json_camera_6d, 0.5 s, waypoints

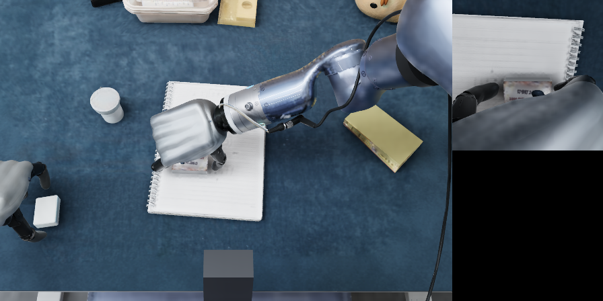R -60 13 755, -1 47 88, -100 -3 0, 69, tips 16 74 132, 18 130 151, -9 77 97, -18 85 78, -40 99 85. L -293 91 712, 25 42 87, -11 -88 46, 72, tips -18 77 124, -7 140 142, 9 86 83, 29 82 78, 45 94 67. Camera 705, 1 -46 -89
{"right": {"position": [-0.060, 0.013, 0.755], "rotation": [-0.032, 0.884, -0.467, -0.999, -0.035, 0.002], "gripper": 0.069, "thumb": [0.016, 0.074, 0.132], "index": [0.018, 0.130, 0.151], "middle": [-0.009, 0.077, 0.097], "ring": [-0.018, 0.085, 0.078], "little": [-0.040, 0.099, 0.085]}, "left": {"position": [-0.293, 0.091, 0.712], "rotation": [-0.961, 0.209, 0.179, -0.107, -0.883, 0.457], "gripper": 0.072, "thumb": [-0.018, 0.077, 0.124], "index": [-0.007, 0.140, 0.142], "middle": [0.009, 0.086, 0.083], "ring": [0.029, 0.082, 0.078], "little": [0.045, 0.094, 0.067]}}

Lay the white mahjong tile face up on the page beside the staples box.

{"right": {"position": [-0.048, -0.006, 0.722], "rotation": [-0.031, 0.884, -0.466, -0.999, -0.035, 0.000], "gripper": 0.078, "thumb": [0.016, 0.074, 0.132], "index": [0.018, 0.130, 0.151], "middle": [-0.009, 0.077, 0.097], "ring": [-0.018, 0.085, 0.078], "little": [-0.040, 0.099, 0.085]}, "left": {"position": [-0.292, 0.097, 0.725], "rotation": [-0.962, 0.200, 0.183, -0.097, -0.884, 0.458], "gripper": 0.020, "thumb": [-0.018, 0.086, 0.114], "index": [-0.004, 0.126, 0.140], "middle": [0.009, 0.086, 0.083], "ring": [0.029, 0.082, 0.078], "little": [0.045, 0.094, 0.067]}}
